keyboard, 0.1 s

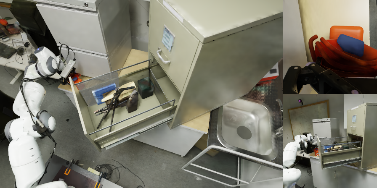R -541 999 801, 25 96 8, -41 18 -90, 90. Camera 1099, -1 83 56, 100 1 0

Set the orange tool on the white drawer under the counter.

> d4 r8 s3 x1
